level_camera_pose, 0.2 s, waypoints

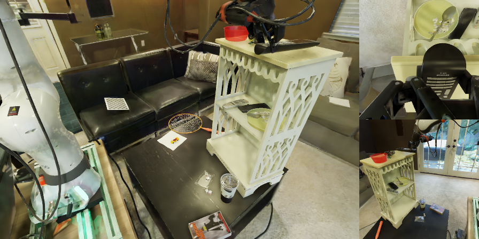R 277 149 591, 46 87 17, -36 0 93, 51. Camera 925, -2 58 81, 100 4 0
R569537398546587517464500593051

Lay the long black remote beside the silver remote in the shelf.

R557533394546587518465499594011
